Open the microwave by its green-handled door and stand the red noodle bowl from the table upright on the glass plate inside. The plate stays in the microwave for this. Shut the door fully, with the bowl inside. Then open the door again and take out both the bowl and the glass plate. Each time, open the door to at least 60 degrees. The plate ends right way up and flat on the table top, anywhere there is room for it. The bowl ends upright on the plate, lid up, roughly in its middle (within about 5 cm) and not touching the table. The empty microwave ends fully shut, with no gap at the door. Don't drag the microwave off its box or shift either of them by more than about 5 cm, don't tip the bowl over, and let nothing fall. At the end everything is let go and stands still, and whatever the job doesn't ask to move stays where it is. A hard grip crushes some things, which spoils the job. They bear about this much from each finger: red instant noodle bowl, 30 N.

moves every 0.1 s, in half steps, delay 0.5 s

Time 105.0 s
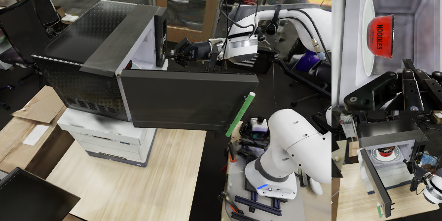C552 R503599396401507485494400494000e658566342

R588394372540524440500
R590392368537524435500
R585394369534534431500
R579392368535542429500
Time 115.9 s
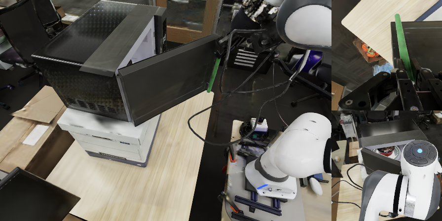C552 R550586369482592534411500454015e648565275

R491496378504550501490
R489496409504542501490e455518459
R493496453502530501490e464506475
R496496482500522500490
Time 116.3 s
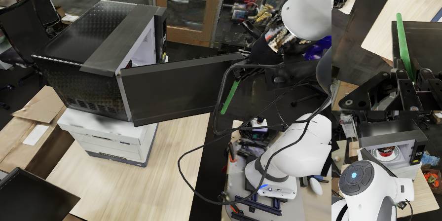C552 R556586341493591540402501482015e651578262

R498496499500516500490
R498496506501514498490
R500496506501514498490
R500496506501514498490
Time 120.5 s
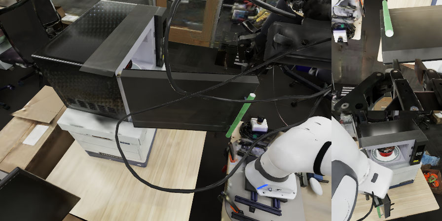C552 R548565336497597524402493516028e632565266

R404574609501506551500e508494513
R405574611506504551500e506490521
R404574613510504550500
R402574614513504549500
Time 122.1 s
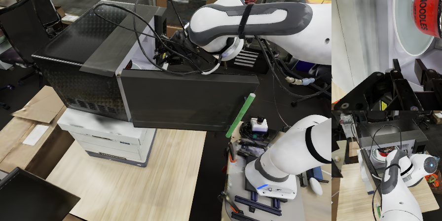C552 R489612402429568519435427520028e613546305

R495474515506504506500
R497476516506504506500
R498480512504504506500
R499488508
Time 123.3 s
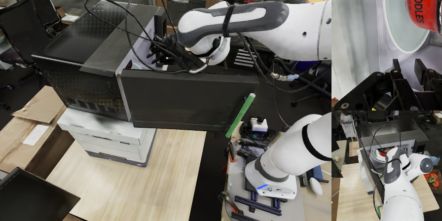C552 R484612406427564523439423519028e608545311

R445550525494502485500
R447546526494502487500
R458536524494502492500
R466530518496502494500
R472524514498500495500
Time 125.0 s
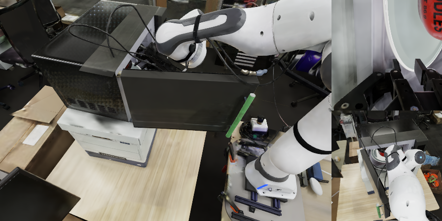C552 R468624409427567515434426512028e596548325

R490466450497464533500
R490468450498466531500
R489470452497466528500
R483476452496470524500
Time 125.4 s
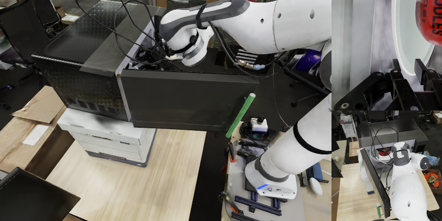C552 R466622405417556505444417503028e596548326

R478478452494474519500
R479482457495480513500
R479486461495484509500
R482488466496488507473
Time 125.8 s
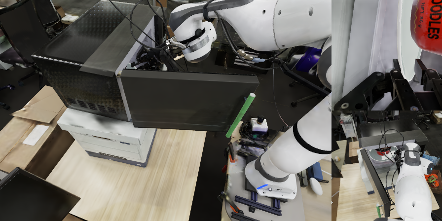C552 R466620402410543492457410495028e597548328

R483490471494490504473
R483492471494490504476
R483490471494490504486
R481488470494492504493
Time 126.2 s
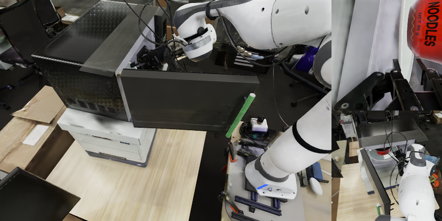C552 R465619399408537486464407492026e597548329

R481490470494492504493
R493488477493492508493
R503486484494492513493
R511484491491492520493
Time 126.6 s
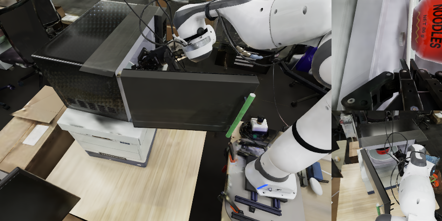C552 R465619400408537485464407492007e596548330

R518480498489496526493
R518480504490498530494
R518480508490502530493
R519480513489502532493
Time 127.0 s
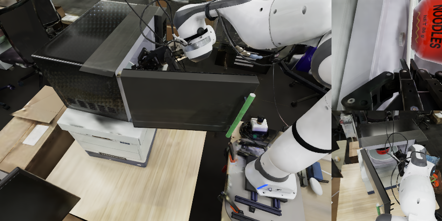C552 R465619399408534484467406492007e596548330

R518480517491502533493
R516482516491502533493
R513482517492504531493
R509488516493504521493
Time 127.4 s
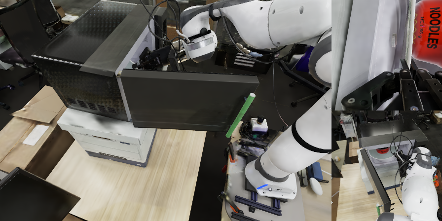C552 R466616399404521482480402495007e597549331

R506494513494502513493
R504496512496500507493
R503498510496500507493
R503498510496500507493
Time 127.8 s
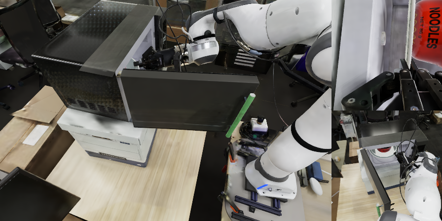C552 R468614400402508482493400497007e597549333

R503498510496500507493
R503498510496500505493
R502500507
R500500506
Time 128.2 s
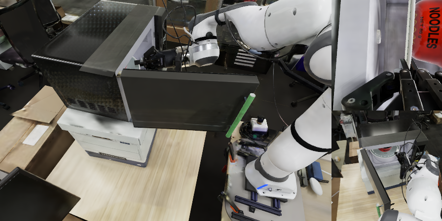C552 R468613401402505483496400498007e597549333

R499500504
hold
hold
hold
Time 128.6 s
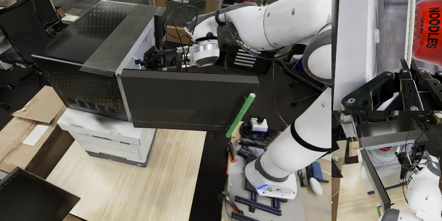C552 R469613402402502483498400499007e597549334

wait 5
R518502498499500496493
R539502492501500492493
R576504482501498485493
R610500470502496482493
R640488455501492484493
R659468444499490489493
R671456444498486493493
R677456446497482497492
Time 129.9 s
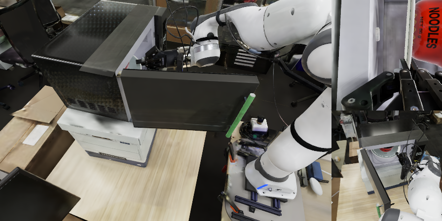C552 R473616403402505483495400499007e599548332

R677460457497476497491
R675468465497470497491
R663474474495466496492
R651478480495464496492
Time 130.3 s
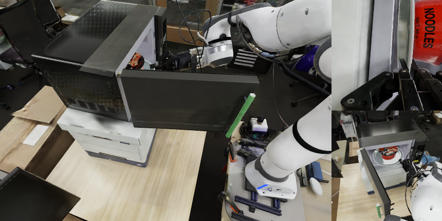C552 R490618400403510479490401496009e603547328

R628494485495466496492
R609510491497470497492
R590548491497478497492
R579578487496486499492
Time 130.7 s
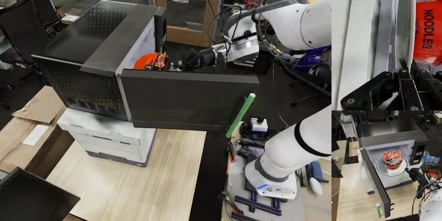C552 R518616397407510465491401494009e610546325

R563604482496492499492
R555618476496496501492
R543624468494496500492
R538634462495494496492
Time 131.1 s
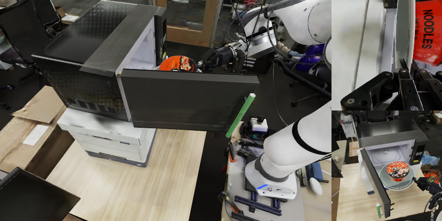C552 R534619397411512455490401493009e611547330

R529642457496488494493
R517638457497484497492
R509634461496484499492
R503632467496486499492e461566596
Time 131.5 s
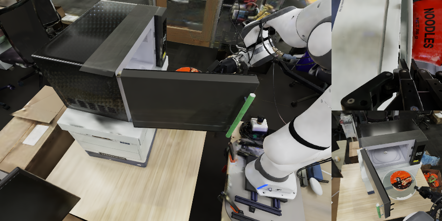C552 R541637397411510455492401493008e609550342

R502630475496486499492e459574594
R500628481496488499492
R499610489499492497492
R498592495499494497492
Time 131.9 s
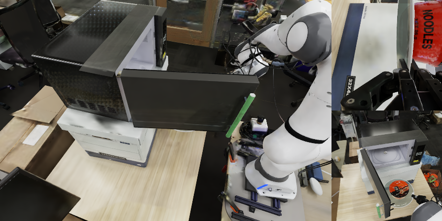C552 R544661393412511454491401494009e606557357

R498568495503494491492
R496550494506494483492
R494534492510494476492
R493522489514494473492
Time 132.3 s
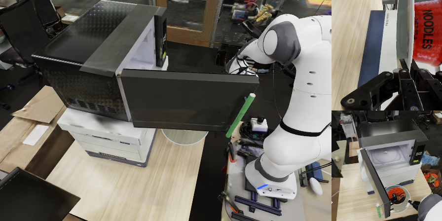C552 R545684390414512451490401493009e601568370

R494514487515494469492
R497514484519496464492
R502514482520498460493
R503512478518498460494
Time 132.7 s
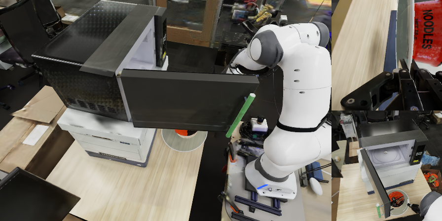C552 R545699391415520451483402489009e597575377

R507514479516500461494
R511516480515500463494
R515520482512500466493
R517522482512500466493
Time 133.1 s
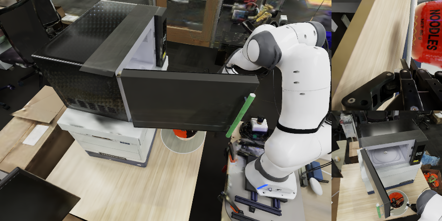C552 R543705392419535453472406480007e594574374

R516514484507500473516
R516506484506500477516
R517498487505500480515
R518490489503500484506
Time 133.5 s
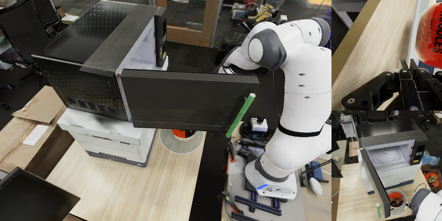C552 R542708391424547456461412473008e591570369

R540492501503500486500
R559488512503500486500
R573472521502498488500
R581456523500496487500
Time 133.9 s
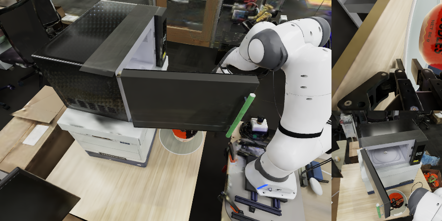C552 R542710391426552457456415471025e590568367

R568408517499496489500
R553366512499496491500
R541326504499496491500
R535304495499496491500
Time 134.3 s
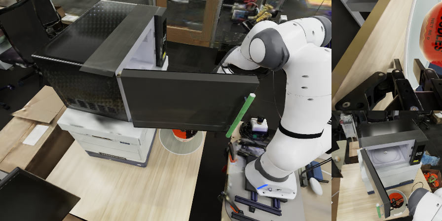C552 R547710394427555459454416471024e592566366

R534318486501498492500
R534342480501500490500
R531400472499500489500
R526448469499498489500
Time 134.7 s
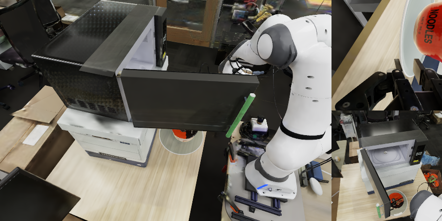C552 R553694399427554458454416471024e598560358

R522484467498498489500
R520500471498498489500
R521504476498498489500
R520502479498498489500
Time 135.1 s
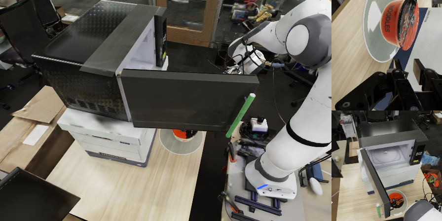C552 R555672401427554459455416470024e605552347

R516498484499498491500
R511496491502500494500
R508498496
R504500499
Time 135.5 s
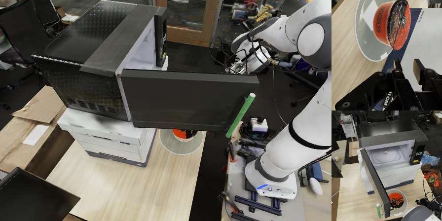C552 R555671399427554458454416471024e607550342

R504504501
R501504503
R499504502
R499504502
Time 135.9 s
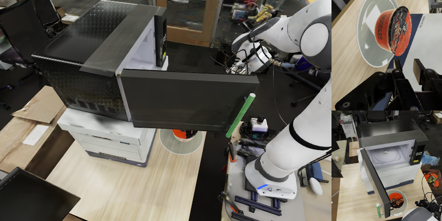C552 R557670397430557457452418471024e608549341

R499504502
hold
hold
hold
